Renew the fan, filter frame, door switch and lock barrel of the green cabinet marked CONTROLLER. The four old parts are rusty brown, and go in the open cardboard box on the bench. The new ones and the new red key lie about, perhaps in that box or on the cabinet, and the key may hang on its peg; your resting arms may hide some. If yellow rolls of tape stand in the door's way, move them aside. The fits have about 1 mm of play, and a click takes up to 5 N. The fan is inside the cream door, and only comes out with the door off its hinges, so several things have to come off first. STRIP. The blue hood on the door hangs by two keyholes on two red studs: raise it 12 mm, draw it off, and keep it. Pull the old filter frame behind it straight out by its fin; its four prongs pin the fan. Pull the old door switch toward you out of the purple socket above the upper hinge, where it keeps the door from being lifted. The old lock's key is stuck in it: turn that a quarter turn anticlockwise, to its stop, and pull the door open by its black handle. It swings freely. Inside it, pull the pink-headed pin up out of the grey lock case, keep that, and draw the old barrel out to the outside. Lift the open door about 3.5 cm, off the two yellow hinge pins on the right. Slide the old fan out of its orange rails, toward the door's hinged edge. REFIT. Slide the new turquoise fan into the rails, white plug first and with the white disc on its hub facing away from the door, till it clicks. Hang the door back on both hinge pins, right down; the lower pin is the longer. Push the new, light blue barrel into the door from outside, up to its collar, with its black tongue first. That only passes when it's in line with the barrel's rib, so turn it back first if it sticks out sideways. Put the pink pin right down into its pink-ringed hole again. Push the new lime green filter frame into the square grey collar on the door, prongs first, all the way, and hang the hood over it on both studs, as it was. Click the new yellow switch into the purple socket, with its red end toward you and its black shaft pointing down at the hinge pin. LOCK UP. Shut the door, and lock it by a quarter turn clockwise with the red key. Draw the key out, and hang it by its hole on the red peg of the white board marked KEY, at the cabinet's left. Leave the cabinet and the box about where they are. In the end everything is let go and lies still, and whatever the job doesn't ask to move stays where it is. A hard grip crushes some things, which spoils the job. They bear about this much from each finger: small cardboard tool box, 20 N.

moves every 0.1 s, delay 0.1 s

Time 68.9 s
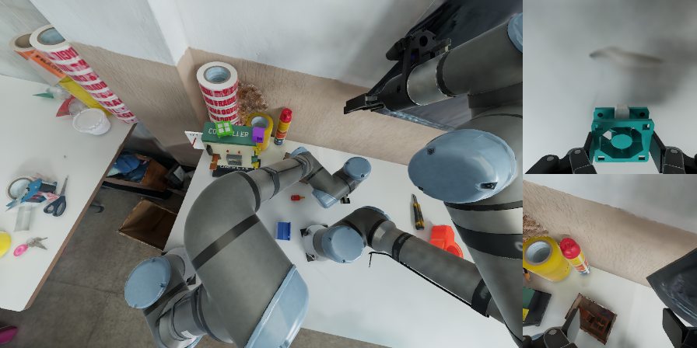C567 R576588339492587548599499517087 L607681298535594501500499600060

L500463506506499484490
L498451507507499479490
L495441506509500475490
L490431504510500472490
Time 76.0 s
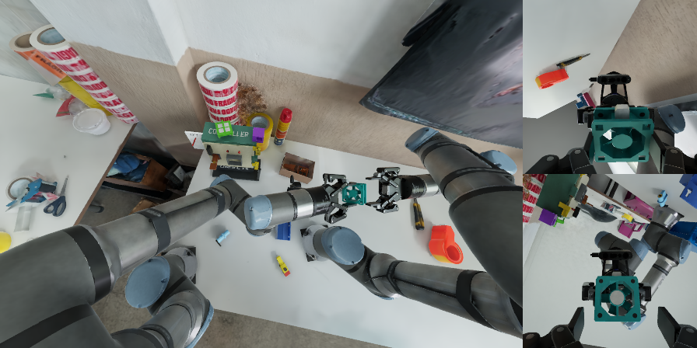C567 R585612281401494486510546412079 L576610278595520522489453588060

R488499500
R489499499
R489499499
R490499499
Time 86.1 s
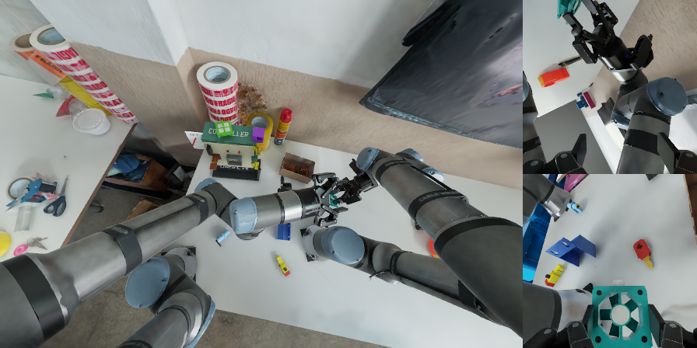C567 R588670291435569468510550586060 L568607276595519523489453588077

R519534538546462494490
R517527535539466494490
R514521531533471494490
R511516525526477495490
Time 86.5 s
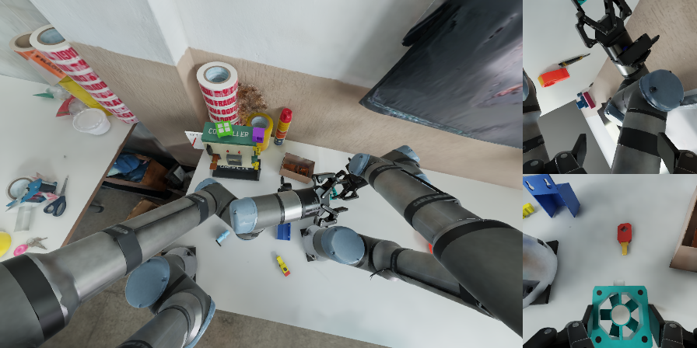C567 R593679301448583479480512597060 L568607276595519523489453588077

R508511518519483496490
R505507512512489497490
R503504506506494498490
R501502503503497499490
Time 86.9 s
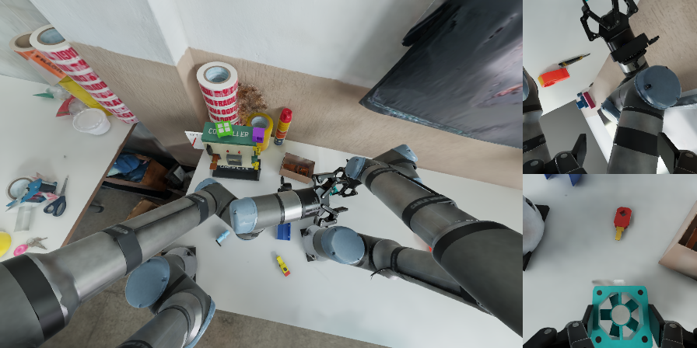C567 R595681304452586484470501595060 L568607276595519523489453588077

hold
hold
hold
hold
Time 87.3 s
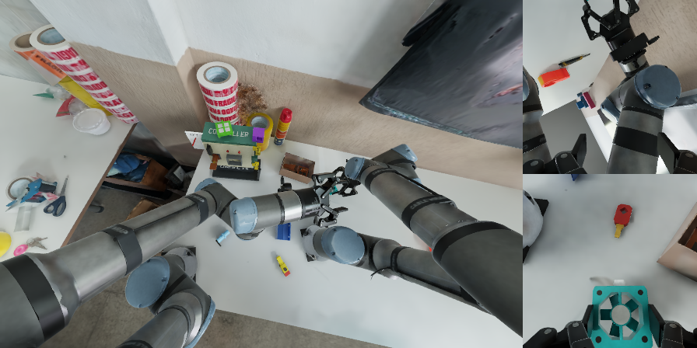C567 R595681305453587484469500595060 L568607276595520523489453588077

R500506499
R500511499
R500516499
R500519499
R500517499
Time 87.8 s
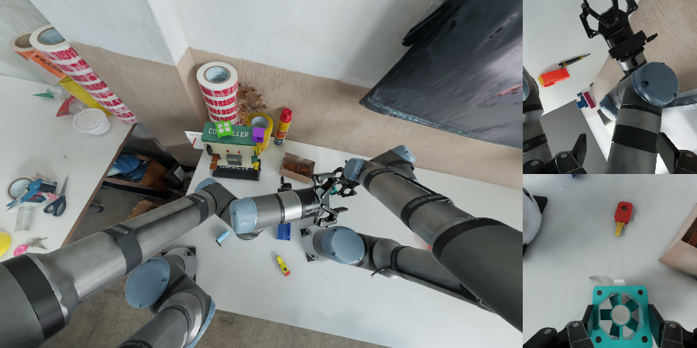C567 R595684304453587484468500595060 L568607276595520523489453588077

R500515499
R500513499
R500511500
R500509500
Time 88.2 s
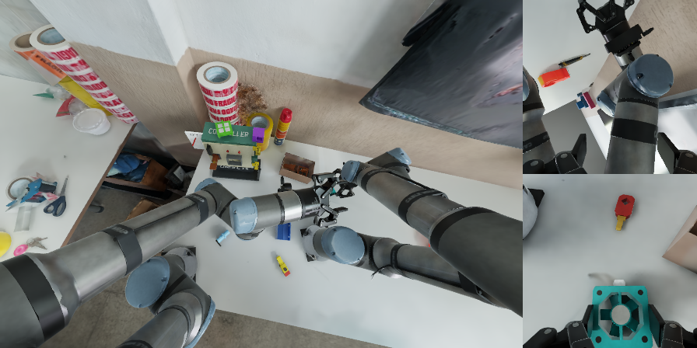C567 R595687304453587484468500595060 L568607276595520523489453588077

R500506500499500500516
R500504500499500500516
R500502500499500500516
R500501500500500500516
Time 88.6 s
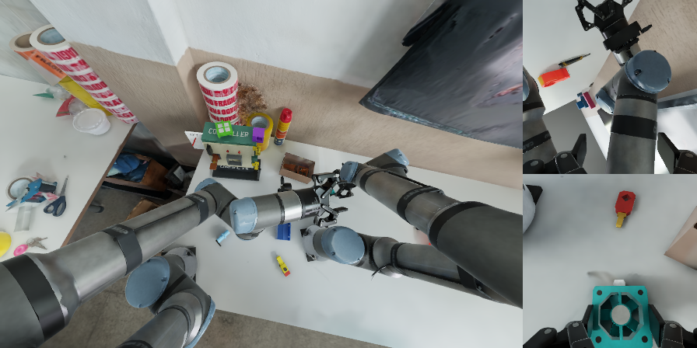C567 R595688304453587484468500595060 L568607276595520523489453588077

R500501500500500500516
hold
hold
hold
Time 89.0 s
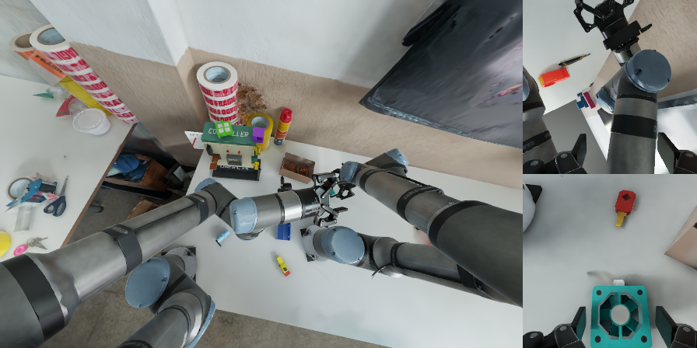C567 R595689304453587484468500595075 L568607276595520523489453588077

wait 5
R502495501
R503490502
R505484503
R506479504
R506480504
R506480503
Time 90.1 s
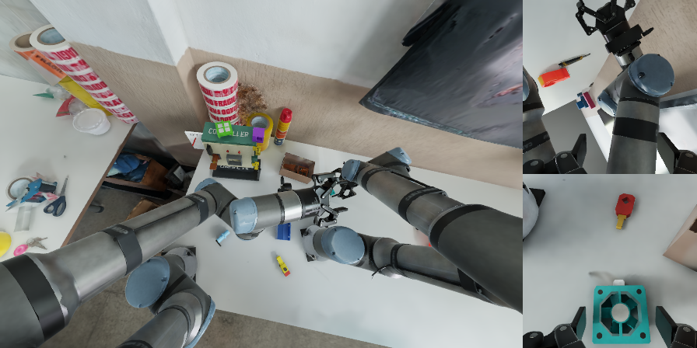C567 R596685305453586484468501595075 L568607276595520523489453588077

R506480503
R505485502
R504489502
R503493502
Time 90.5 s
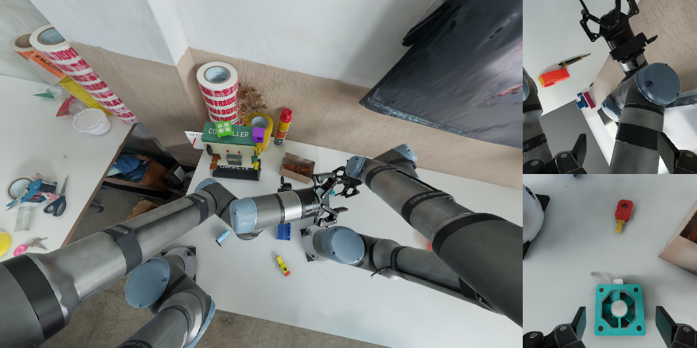C567 R597681305453586484468501595075 L568607276595520523489453588077

R502496501
R501498501
R501498501
hold
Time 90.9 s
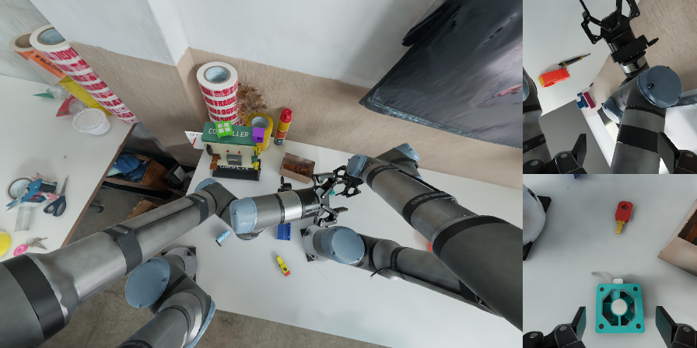C567 R597680305453587484468500595075 L568607276595520523489453588077

hold
L500502502
L500508507497498502500
L500517514493496505500
L499530522487493509500
L498542529482491514500
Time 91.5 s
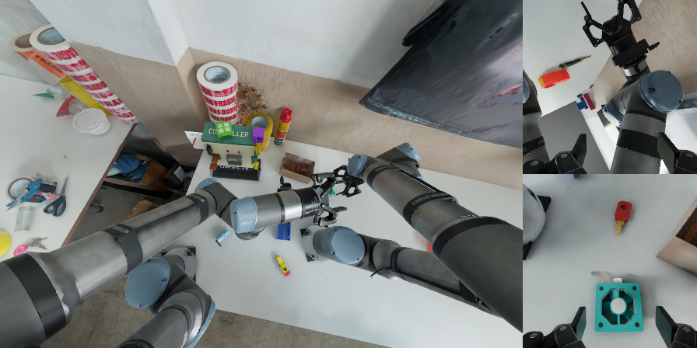C567 R597680305453587484468500595075 L568609278594523524488456589077

L494555534478488518500
L490567537475486522500
L483576536472484525500
L476583533470483527500
